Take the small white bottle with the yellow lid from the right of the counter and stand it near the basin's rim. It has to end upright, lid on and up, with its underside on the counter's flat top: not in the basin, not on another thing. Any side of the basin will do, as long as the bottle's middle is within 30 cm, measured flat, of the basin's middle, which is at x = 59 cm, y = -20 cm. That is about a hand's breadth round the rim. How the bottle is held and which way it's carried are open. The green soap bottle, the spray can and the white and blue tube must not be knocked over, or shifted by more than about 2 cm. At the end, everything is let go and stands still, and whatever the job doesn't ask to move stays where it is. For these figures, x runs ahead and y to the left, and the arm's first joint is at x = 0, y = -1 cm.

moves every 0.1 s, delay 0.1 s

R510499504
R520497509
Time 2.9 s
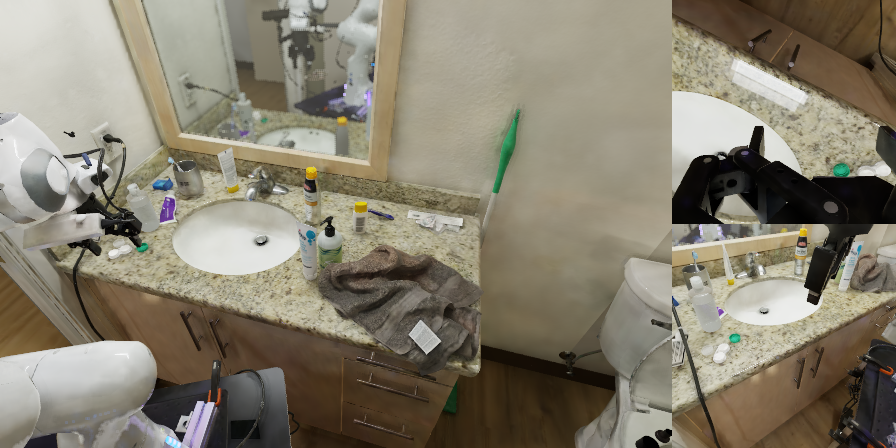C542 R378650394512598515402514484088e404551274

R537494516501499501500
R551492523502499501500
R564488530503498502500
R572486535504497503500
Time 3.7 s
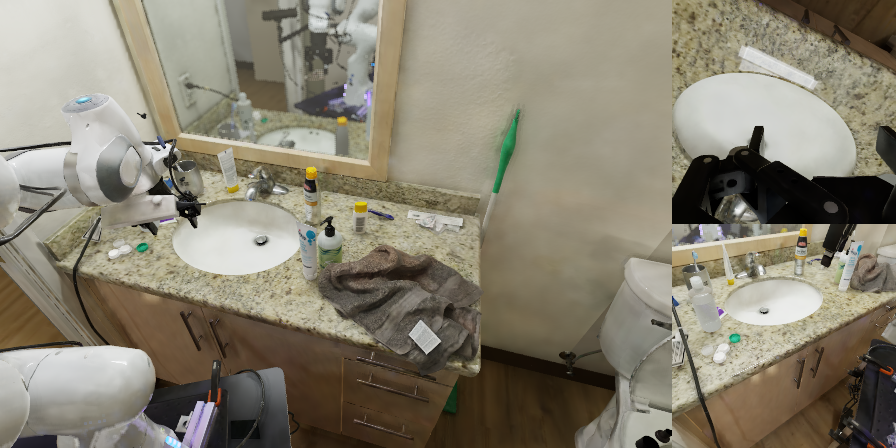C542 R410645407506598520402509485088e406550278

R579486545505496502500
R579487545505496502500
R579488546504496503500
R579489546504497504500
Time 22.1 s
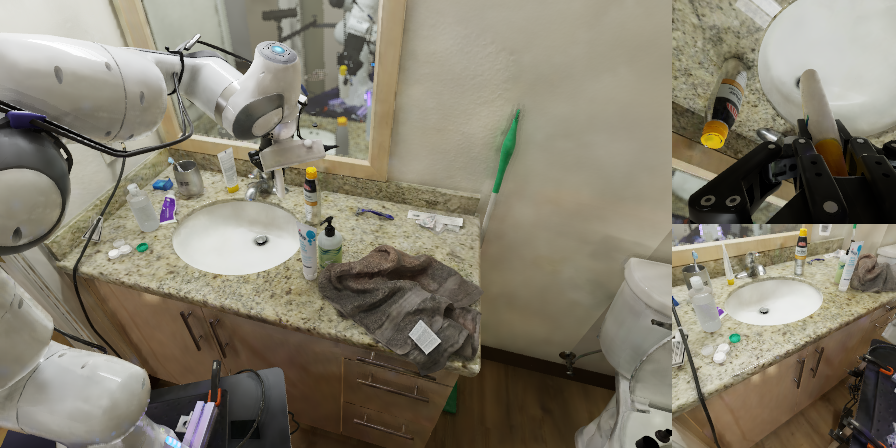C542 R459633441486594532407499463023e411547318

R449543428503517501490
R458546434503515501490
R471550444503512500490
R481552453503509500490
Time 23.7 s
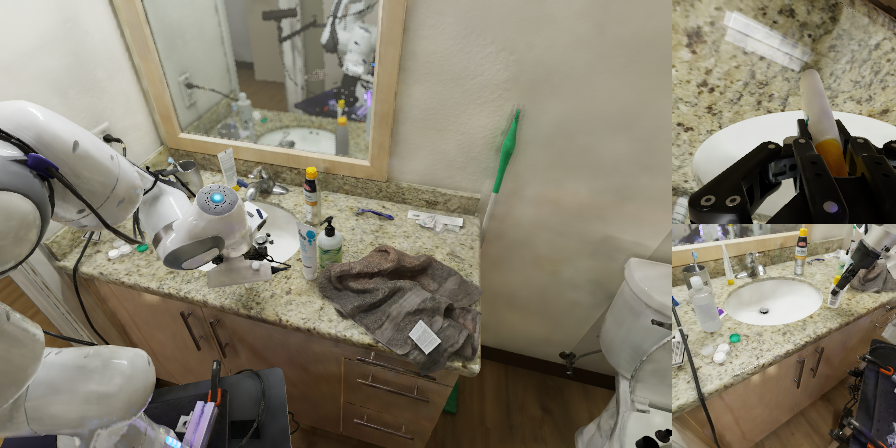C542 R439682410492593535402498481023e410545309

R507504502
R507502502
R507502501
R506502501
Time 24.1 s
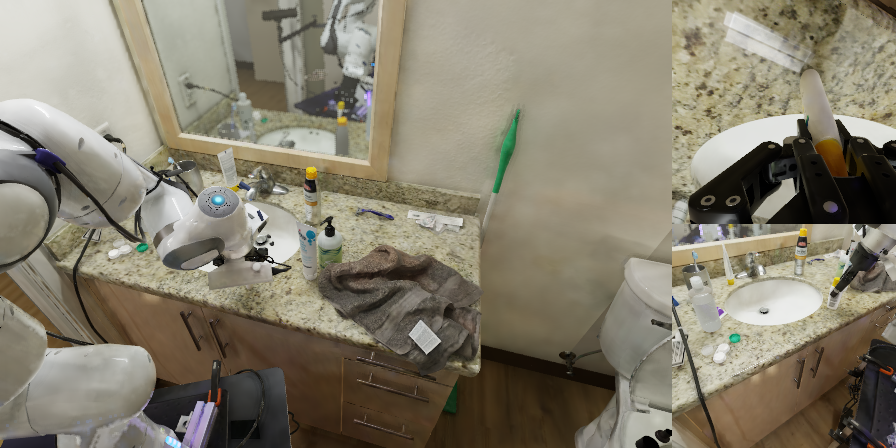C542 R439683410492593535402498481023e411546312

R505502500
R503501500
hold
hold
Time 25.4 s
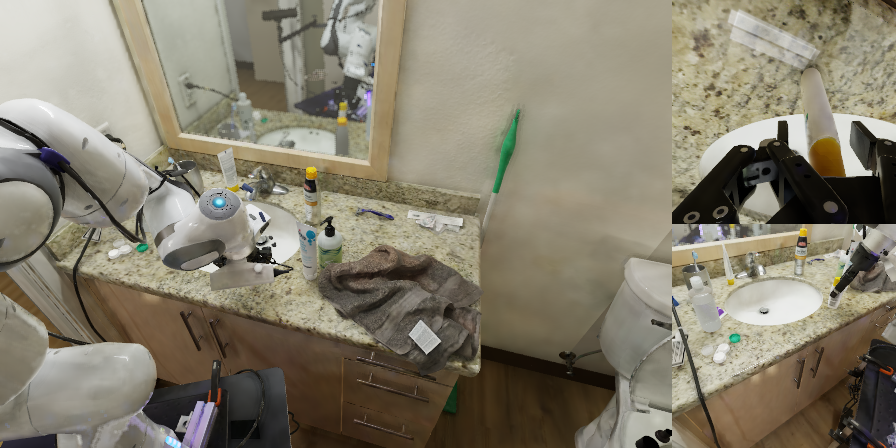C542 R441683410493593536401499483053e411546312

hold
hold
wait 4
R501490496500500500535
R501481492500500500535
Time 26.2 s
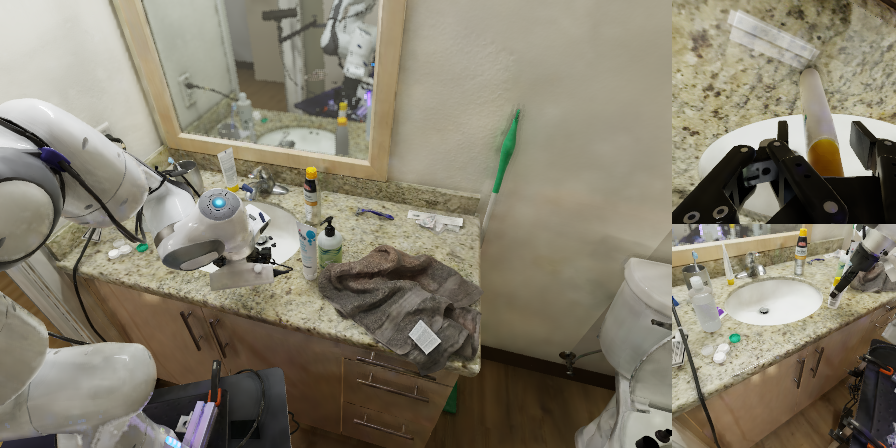C542 R441683410493593536401499483057e411546311

R502465485500500500532
R500451479501501502522
R499443474501501503512
R499439471501501503500
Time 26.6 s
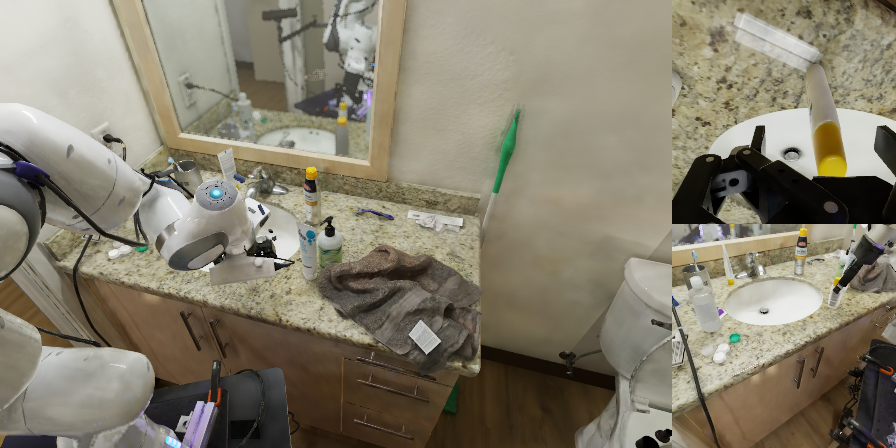C542 R443677409495593536402501482087e409546304

R498443471
R497449471
R497466476
R497481481
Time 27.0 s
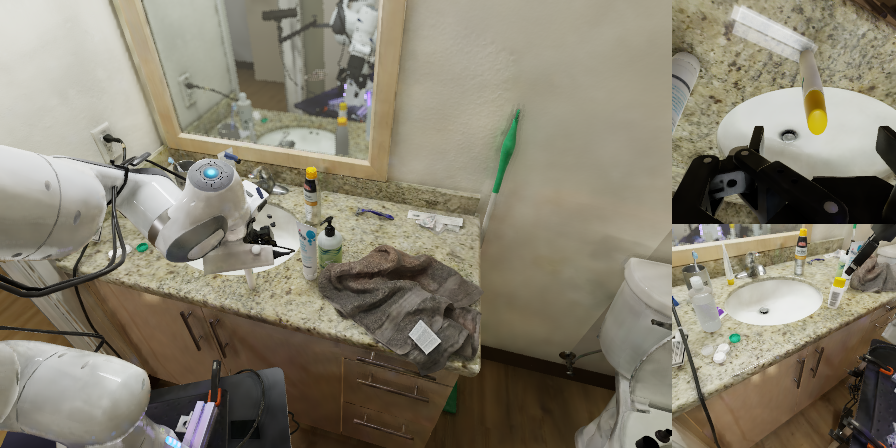C542 R443660404492592538402500482088e404548285

R498493485
R498499488497502500500
R499501489496502500500
R500500491497501500500
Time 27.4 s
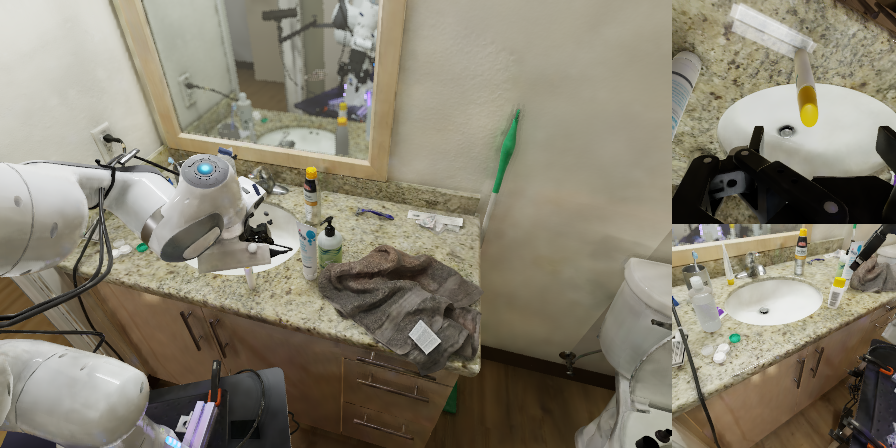C542 R442658402492592538402499482088e402549280

R501498494
R501497497
R500498499
hold
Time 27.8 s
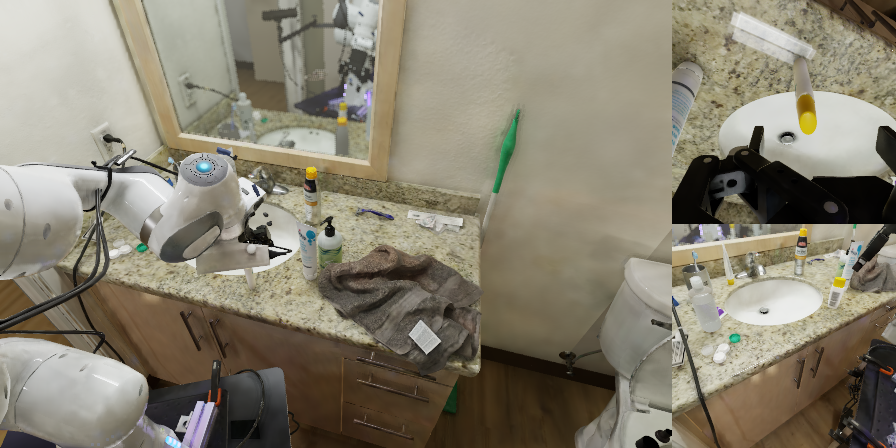C542 R443658400493593536401499483088e401549279

hold
hold
hold
hold
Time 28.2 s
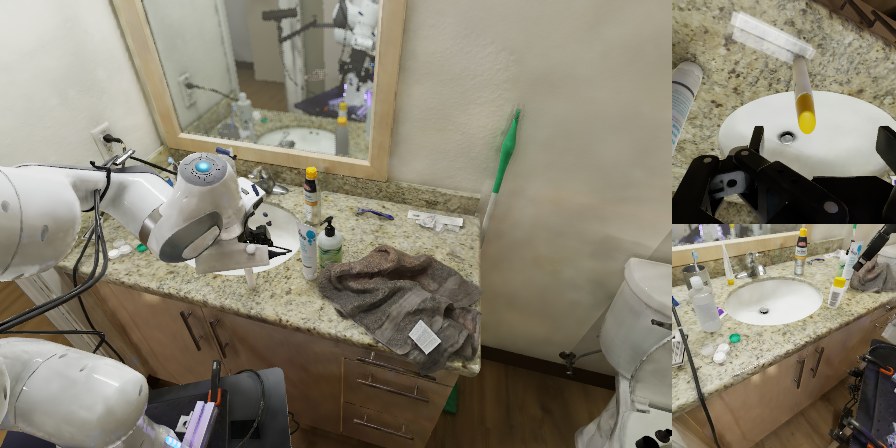C542 R443658400493593536401499483088e400550279

hold
hold
hold
hold
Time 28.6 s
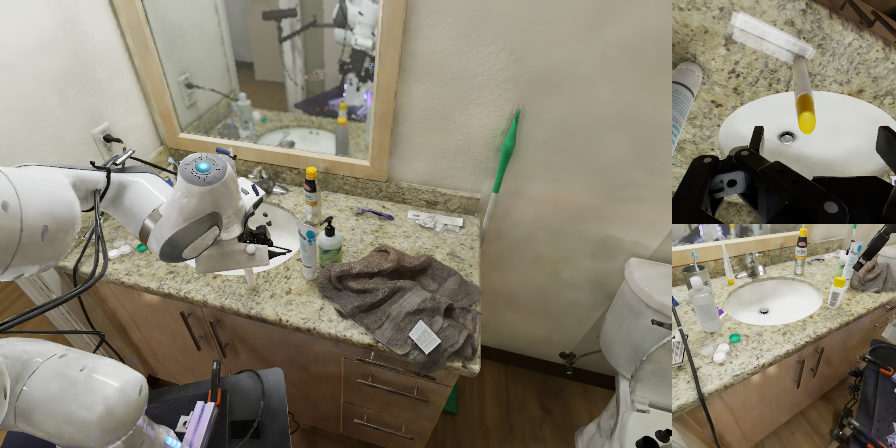C542 R443658400493593536401499483088e400550279

hold
hold
hold
hold
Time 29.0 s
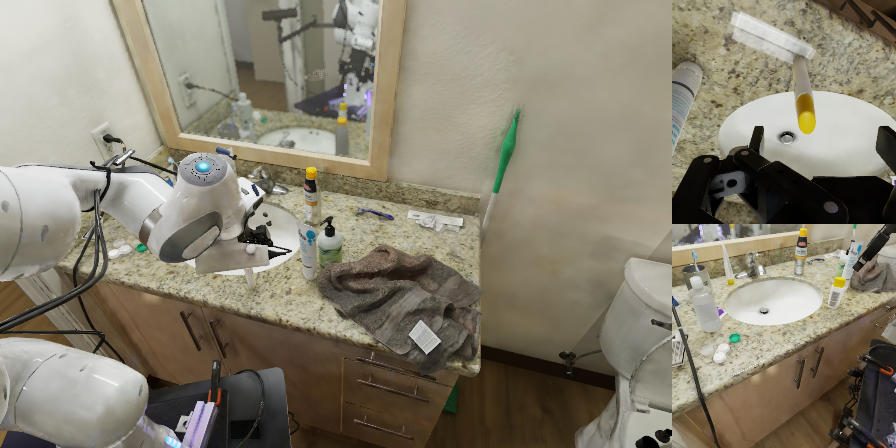C542 R443658400493593536401499483088e400550279

hold
hold
hold
hold
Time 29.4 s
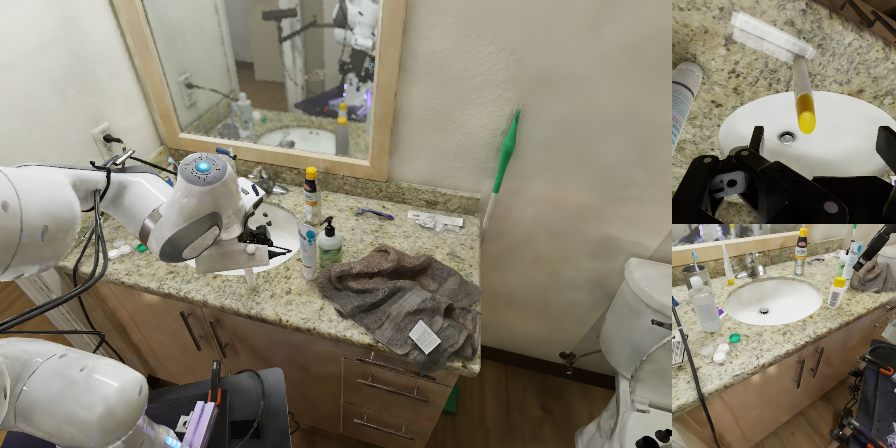C542 R443658400493593536401499483088e400550279

done
